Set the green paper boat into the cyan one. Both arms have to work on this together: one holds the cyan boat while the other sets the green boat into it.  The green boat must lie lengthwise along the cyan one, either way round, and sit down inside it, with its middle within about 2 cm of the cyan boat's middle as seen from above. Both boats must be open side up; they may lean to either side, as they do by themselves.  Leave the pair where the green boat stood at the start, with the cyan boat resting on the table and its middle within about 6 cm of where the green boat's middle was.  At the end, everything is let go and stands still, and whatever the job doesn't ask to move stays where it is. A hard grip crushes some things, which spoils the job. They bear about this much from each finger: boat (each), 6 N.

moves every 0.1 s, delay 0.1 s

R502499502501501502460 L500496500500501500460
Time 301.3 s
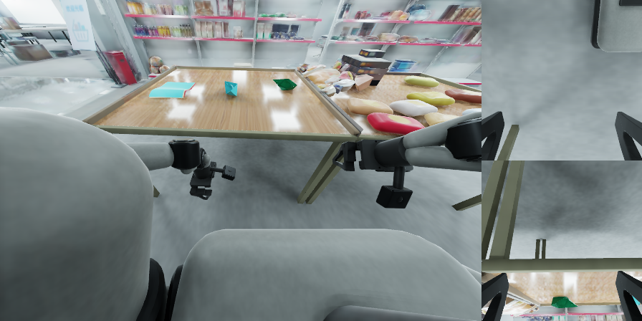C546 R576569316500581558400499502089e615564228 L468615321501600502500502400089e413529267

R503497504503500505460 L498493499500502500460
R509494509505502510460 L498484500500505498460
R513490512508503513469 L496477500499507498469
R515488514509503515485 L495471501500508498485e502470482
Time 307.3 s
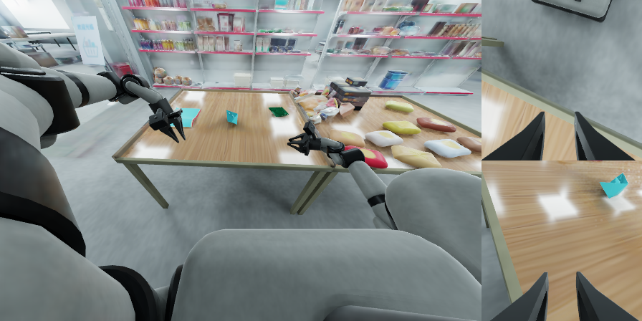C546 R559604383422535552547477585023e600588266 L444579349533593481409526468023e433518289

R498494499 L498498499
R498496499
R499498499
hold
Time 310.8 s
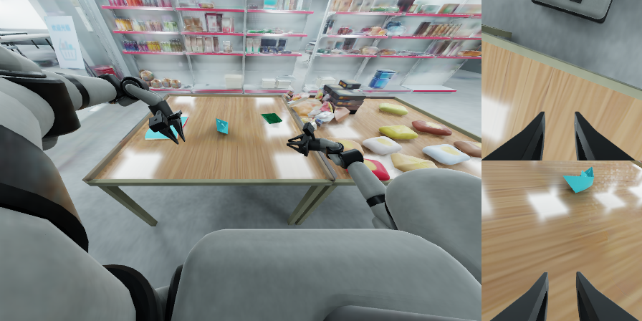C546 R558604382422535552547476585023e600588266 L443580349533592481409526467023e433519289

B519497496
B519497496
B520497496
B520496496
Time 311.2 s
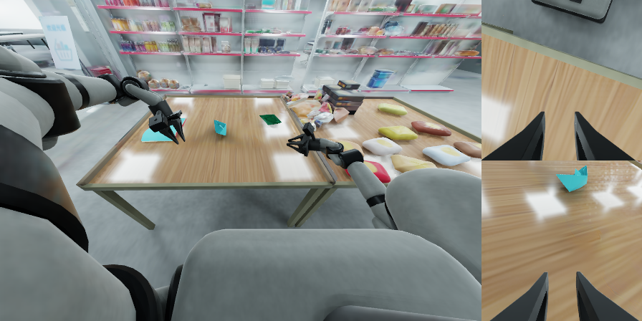C546 R558604382422535552547476585023e600588266 L443580349533592481409526467023e433519289

B520496495
B520496495
B520497496
B519497496
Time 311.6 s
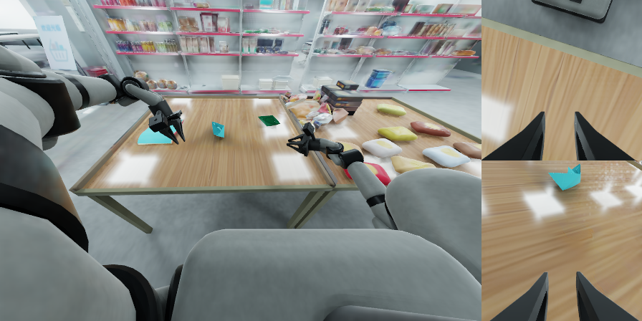C546 R558604382422535552547476585023e600588266 L443580349533592481409526467023e432519289

B519497496
B519497496
B519497496
B520497496
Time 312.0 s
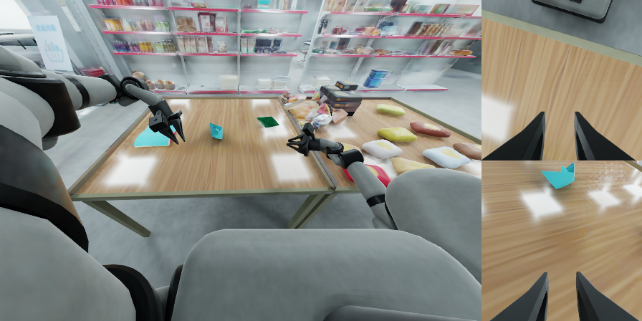C546 R558604382422535552547476585023e600588266 L443580349533592481409526467023e433519289

B520497496
B520496495
B520496495
B519496496
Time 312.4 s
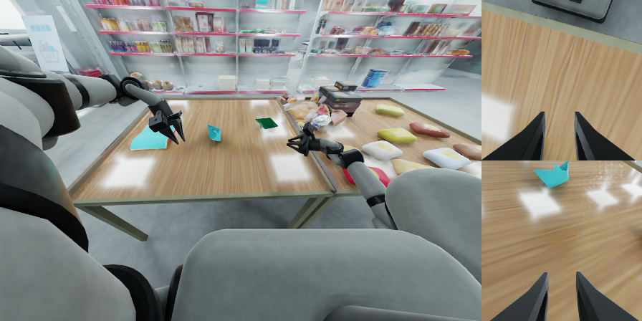C546 R558604382422535552547476585023e600588266 L443580349533592481409526467023e432519289

B519497496
B519497496
B520497496
B520497496
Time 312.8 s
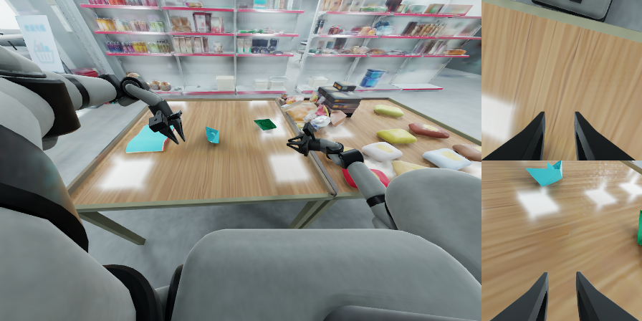C546 R558604382422535552547476585023e600588266 L443580349533592481409526467023e433519289

B520497496
B520497496
B519497496
B519496495
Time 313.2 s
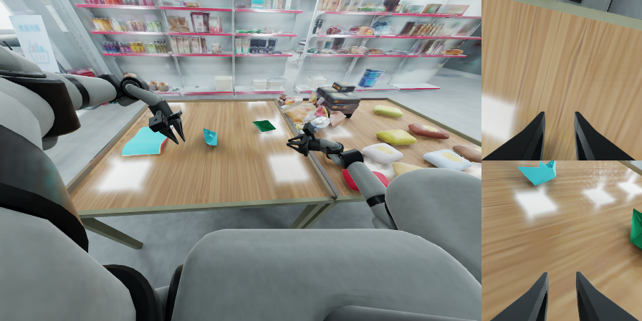C546 R558604382422535552547476585023e600588266 L443580349533592481409526467023e433519289

B519496495
B520496496
B520497496
B520497496
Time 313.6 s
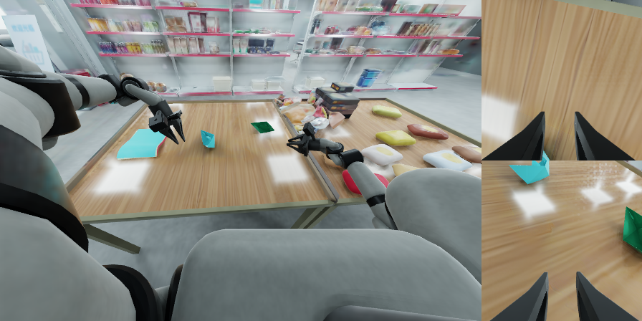C546 R558604382422535552547476585023e600588266 L443580349533592481409526467023e433519289

B520497496
B519497496
B519497496
B519497496
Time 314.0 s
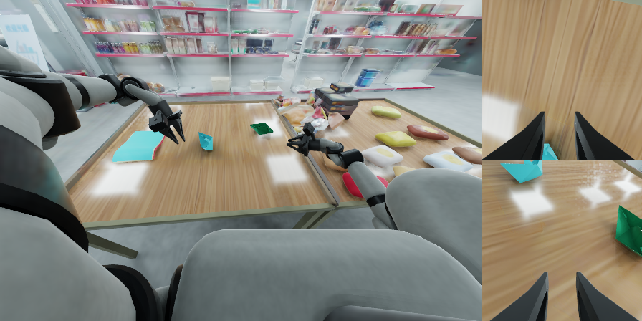C546 R558604382422535552547476585023e600588266 L443580349533592481409526467023e433519289

B520497496
B520497495
B520497495
B520496496
